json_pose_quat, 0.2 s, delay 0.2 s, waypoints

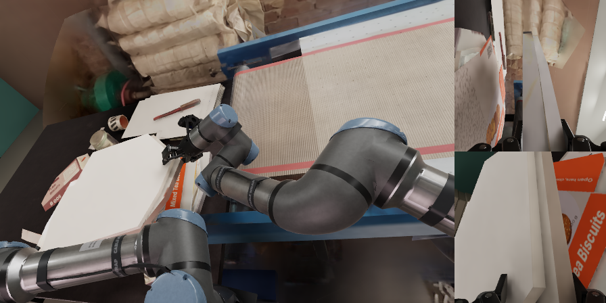R 430 612 235, -23 84 -50, 45 -36 -82, 65. L 45 1003 236, 98 -20 1, 0 3 100, 39. Camera -7 5 899, 53 44 -73, 26 -90 -35
{"right": {"position": [0.430, 0.612, 0.235], "rotation": [0.501, -0.825, -0.261, -0.020], "gripper": 0.065}, "left": {"position": [0.045, 1.003, 0.236], "rotation": [0.556, 0.539, 0.452, 0.442], "gripper": 0.039}}

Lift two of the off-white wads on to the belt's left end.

{"right": {"position": [0.430, 0.613, 0.241], "rotation": [0.502, -0.824, -0.261, -0.021], "gripper": 0.026}, "left": {"position": [0.045, 1.003, 0.244], "rotation": [0.558, 0.538, 0.453, 0.440], "gripper": 0.001}}
